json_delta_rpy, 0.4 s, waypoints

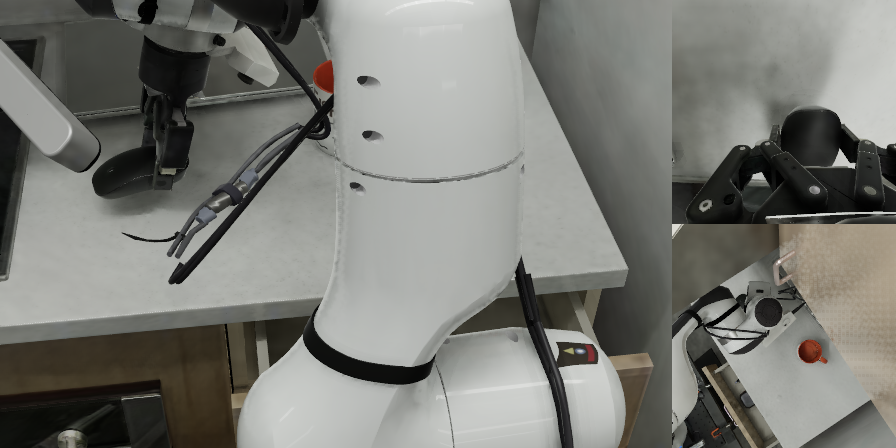R 536 227 234, -12 25 -96, -97 -24 6, 62. Camera -404 100 990, 74 -7 -67, -9 -100 0

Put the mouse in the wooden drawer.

{"arm": {"position": {"x": -27.4, "y": -41.7, "z": -0.7}, "rotation": {"roll": -2.3, "pitch": 1.0, "yaw": -10.2}, "grip": 0.27}}
